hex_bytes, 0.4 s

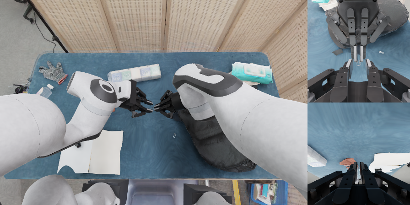R 11 705 248, -71 71 1, -1 0 -100, 6. L -31 686 247, 71 70 -1, -1 0 -100, 26. Camera 853, -1 93 36, 100 1 0

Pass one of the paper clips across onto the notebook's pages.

800800800800800800FFF80480080A800800800B1D
